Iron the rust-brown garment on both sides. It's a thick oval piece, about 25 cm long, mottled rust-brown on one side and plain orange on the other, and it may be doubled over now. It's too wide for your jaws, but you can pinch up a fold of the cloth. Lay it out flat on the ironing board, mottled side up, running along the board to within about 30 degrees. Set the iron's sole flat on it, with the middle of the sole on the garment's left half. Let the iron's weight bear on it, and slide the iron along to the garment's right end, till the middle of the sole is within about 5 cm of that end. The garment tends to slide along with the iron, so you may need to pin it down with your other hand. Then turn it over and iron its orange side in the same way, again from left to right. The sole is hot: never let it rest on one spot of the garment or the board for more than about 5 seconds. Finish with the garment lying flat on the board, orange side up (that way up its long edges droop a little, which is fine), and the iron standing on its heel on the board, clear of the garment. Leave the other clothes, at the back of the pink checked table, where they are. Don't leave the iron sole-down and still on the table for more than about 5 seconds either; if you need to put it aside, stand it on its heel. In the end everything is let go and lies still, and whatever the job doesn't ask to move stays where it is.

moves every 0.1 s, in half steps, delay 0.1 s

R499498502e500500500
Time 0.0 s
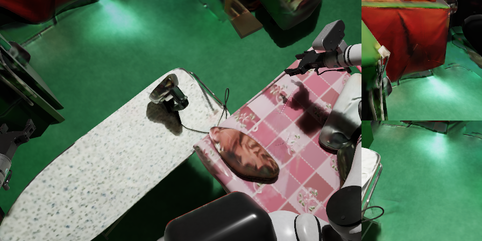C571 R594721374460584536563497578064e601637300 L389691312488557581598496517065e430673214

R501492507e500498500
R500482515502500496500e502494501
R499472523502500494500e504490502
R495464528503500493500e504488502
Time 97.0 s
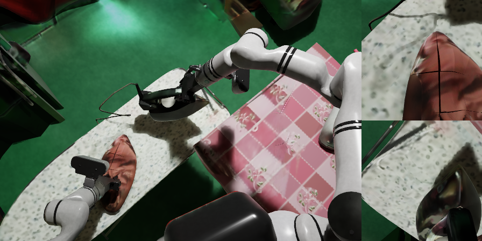C571 R497711342452587505491501400026e581630310 L441752284510592537597500475024e428673201

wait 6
L500486500
L500472500
L501460503
L502456505498502499490
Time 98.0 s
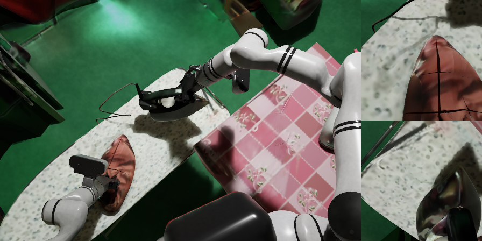C571 R497711342452587505491501400026e581630310 L441749284509593537597500475024e427672202

L504448512493502501490
L505440519490500502490
L509434525490502504479
L510436524490504504479
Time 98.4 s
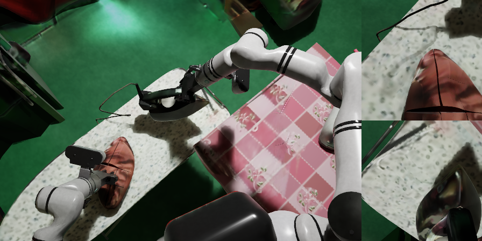C571 R497711342452587505491501400026e581630310 L441738286508595531597500476022e424669209

L506460516495504502479
L504486506
hold
hold
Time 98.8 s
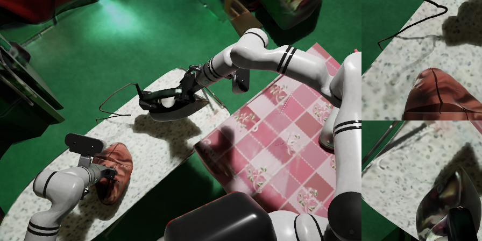C571 R497711342452587505491501400026e581630310 L442732289507596528597500475022e422665217

hold
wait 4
L508472506497512503490
L515446511493524506490
L519430521494528508490
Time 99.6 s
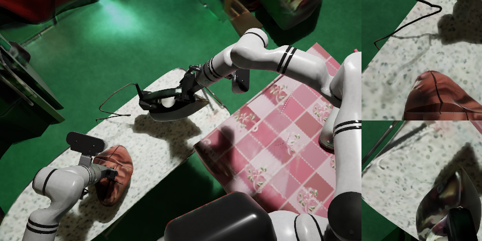C571 R497711342452587505491501400026e581630310 L444727289508597524594501467022e421662222

L516430518492528508490
L519428517492530508490
L519428517492528508490
L512456512497536507490
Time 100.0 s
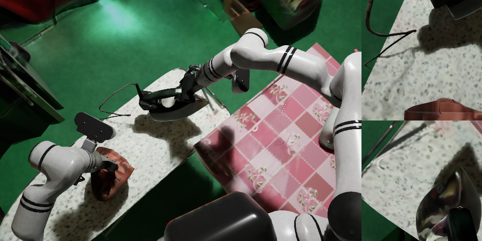C571 R497711342452587505491501400026e581630310 L447715291507598518587503450022e420654232

L503484508502544510490
L497500501504562512490
L501498503505582513490
L498498504507586514490
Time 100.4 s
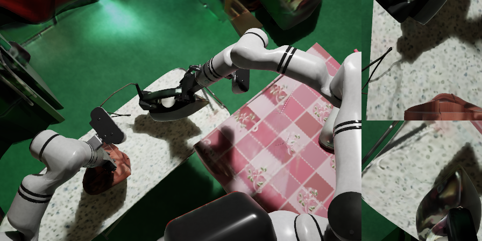C571 R497711342452587505491501400026e581630310 L448712292506599516559509420022e419649236

L498498504507586514490
L498498504507586514490
L500498504507586514490
L498498504506588516490
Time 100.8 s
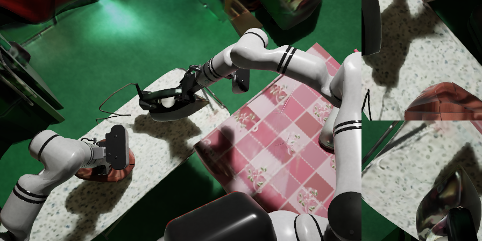C571 R497711342452587505491501400026e581630310 L448712292506598516496516401022e417645236

L500496504507588514490
L500496504507586514490
L498498504507584514490e497492501
L498498504506586516490e499494502
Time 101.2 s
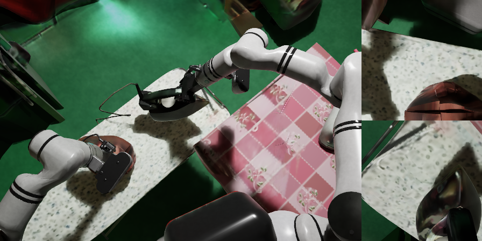C571 R497711342452587505491501400026e581630310 L448712292507598516435516426022e415641236

L501498503506586516490
L501498503504568510490
L500498504504550506490
L505500513516530503490
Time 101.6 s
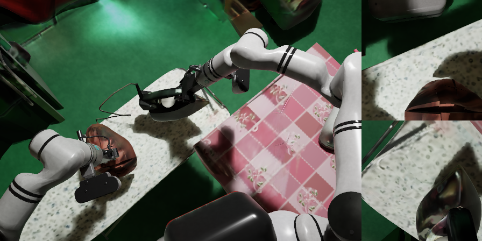C571 R497711342452587505491501400026e581630310 L448711292507599516404511473022e414640235

L513500521529518499490
L513502521534516497490
L511500520534516497490
L513500521534514497490
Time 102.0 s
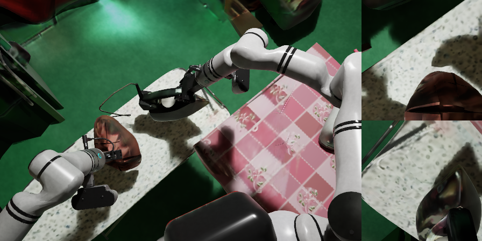C571 R497711342452587505491501400026e581630310 L452711296512593536401515494022e411644226

L513502521534514497490
L513502521532514496490
L516502520532514496490
L517500520535516495490
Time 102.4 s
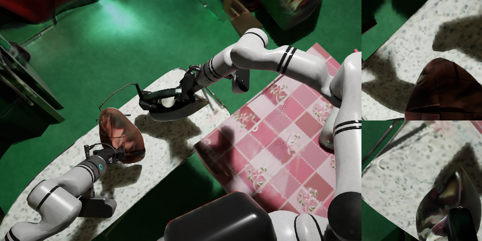C571 R497711342452587505491501400026e581630310 L454711300517583553402516507021e410650214

L518502519533516494490
L516502520533514494490
L516500520533514494490
L514500519533514494490
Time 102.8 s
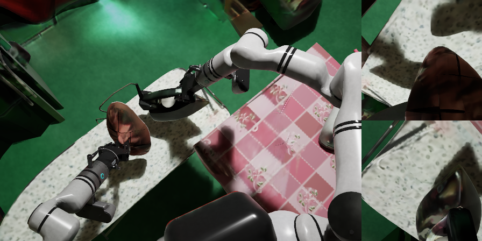C571 R497711342452587505491501400026e581630310 L458711304527568568404515524021e411655202

L515498521533512494490
L515498521533512494490
L515496521533514494490
L505494515521508496490
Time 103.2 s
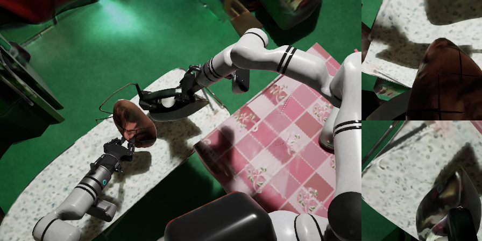C571 R497711342452587505491501400026e581630310 L462712307537550578408511537021e411655197

L499486519520506498490
L508490516522510499490
L508492516524510499490
L511486520524512499490
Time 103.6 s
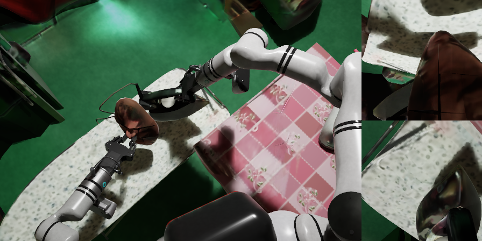C571 R497711342452587505491501400026e581630310 L463712310543538582410507543021e408649205

L517492516522512499490
L517490516524512499490
L517492511516508498490
L513494505507504499490
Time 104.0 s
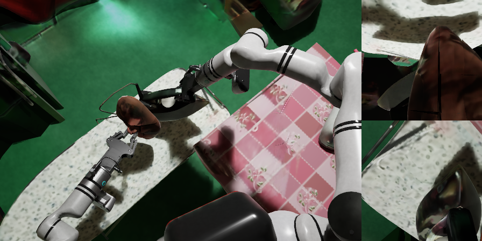C571 R497711342452587505491501400026e581630310 L464712312548527583413501550021e409651211

L507492503e504508495
L504496502
hold
hold
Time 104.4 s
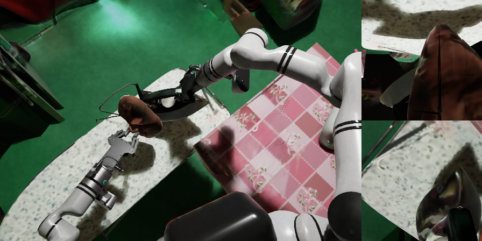C571 R497711342452587505491501400026e581630310 L465711313550525583414500551021e410652211

hold
hold
hold
hold
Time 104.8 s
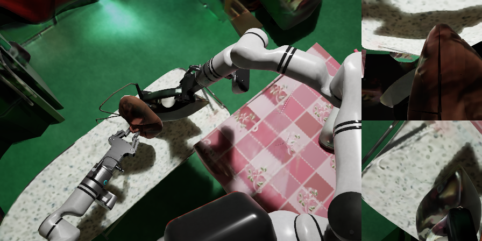C571 R497711342452587505491501400026e581630310 L466711313550524583414500551021e410652211

hold
hold
L491526485503500499490
L483550473
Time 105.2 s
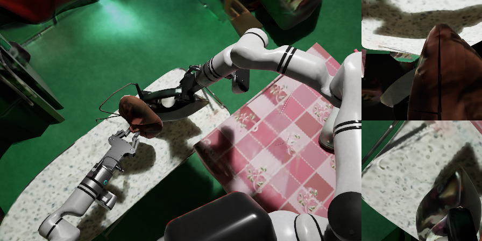C571 R497711342452587505491501400026e581630310 L465711313550524584414500551021e410653211

L488552471
L489538469
L481540457e516528468
L479538461e515526465
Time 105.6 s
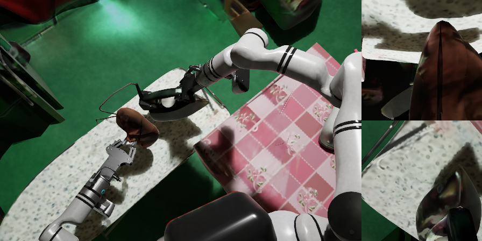C571 R497711342452587505491501400026e581630310 L461721307550523584414500551021e413657210

L481540462497502503490
L480544459495502502490
L483536469
L486540470494500504490e515520480
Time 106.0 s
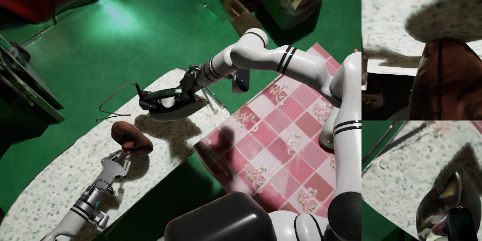C571 R497711342452587505491501400026e581630310 L457728299550524583414500551021e416662205

L484556465491500507490e520522478
L488546471493500506490
L494532482495500502490
L493530486495500502490
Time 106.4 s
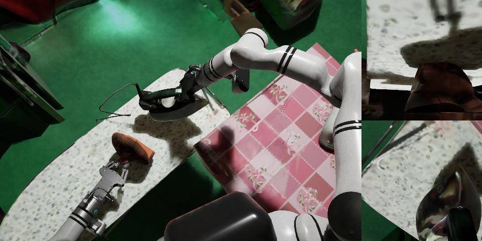C571 R497711342452587505491501400026e581630310 L454736294549529582414500551021e419665203

L493532486494500504490
L498522490494500504490
L496526490494500504490
L492530488493500506490
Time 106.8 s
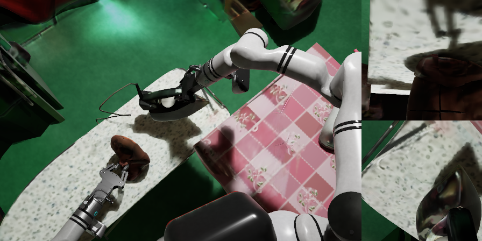C571 R497711342452587505491501400026e581630310 L454739293549531582414500551021e420666203

L494532489491500505490
L495534487491500507490
L493538486491500507490
L491538485491502507490
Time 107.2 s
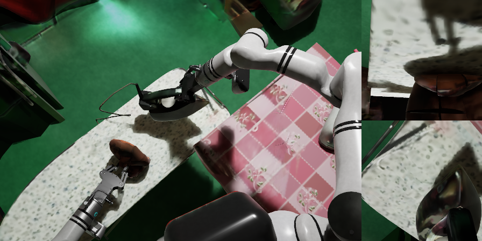C571 R497711342452587505491501400026e581630310 L453740292548532582414501551021e420666204

L491536485491502507490
L493534486491500507490
L495532487491500507490
L495530487491500507490
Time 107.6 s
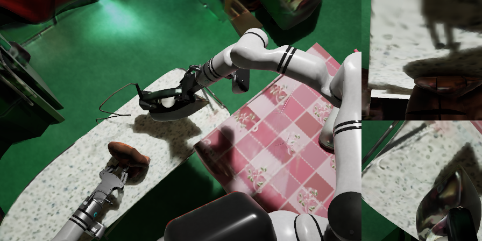C571 R497711342452587505491501400026e581630310 L453741292549532581414501551021e421667204

L492530488492500508490
L491522490496500505490
L494516493
L500512494
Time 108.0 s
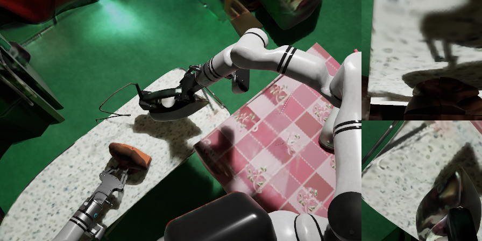C571 R497711342452587505491501400026e581630310 L452744291548535581414500551021e421667204

L500510494
L500510496
L498512495
L498512495
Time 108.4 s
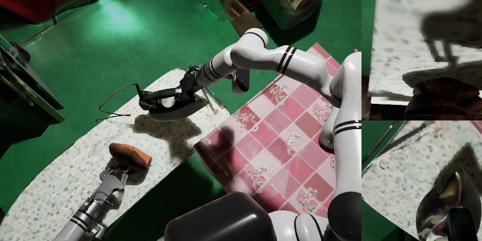C571 R497711342452587505491501400026e581630310 L452744291548535580414500551021e421667204

L498510495
L498510495
L498510495
L498510495
L498510495
L498510495
L495482491500500500490
L493456486505500498490
L485436483510500496490
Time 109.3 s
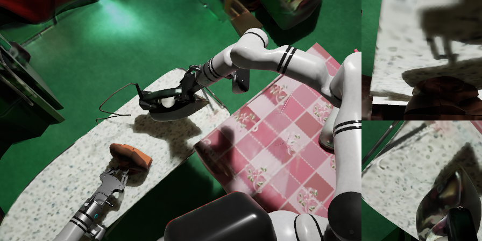C571 R497711342452587505491501400026e581630310 L453742290549535580414501552021e420666203

L484430487514500493490
L485428485512500492490
L485428485511498494490
L479432478511498494490
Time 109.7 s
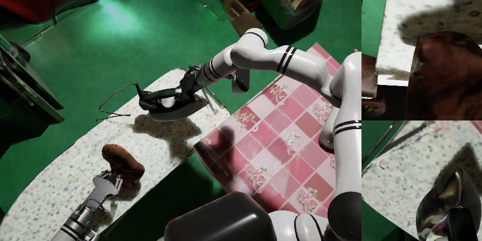C571 R497711342452587505491501400026e581630310 L451730286550528582415500552021e415660196

L476438475509498493490
L476448470509500495490
L475456468508500497490
L484472480
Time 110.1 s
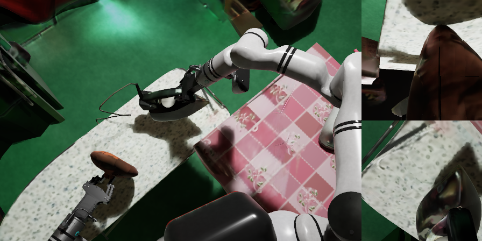C571 R497711342452587505491501400026e581630310 L446721280551522583414500552021e412655191

L496484494
L503486503
L500488504
L500488504
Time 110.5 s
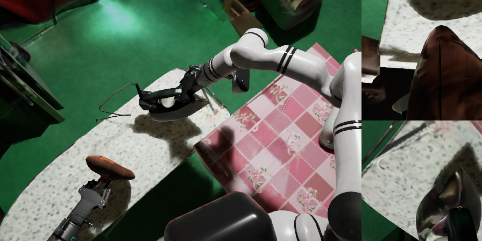C571 R497711342452587505491501400026e581630310 L445719278550522584414500552021e411653189

L500488504
L501492503
L499494502
L499496502
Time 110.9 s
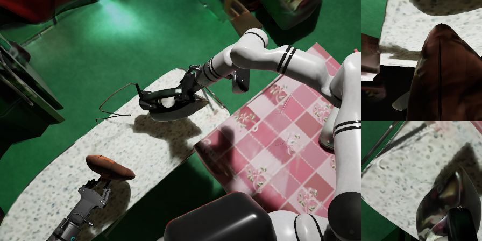C571 R497711342452587505491501400026e581630310 L445718278551521584414500552021e411653189

hold
hold
hold
L515498526
L530496552501500498490
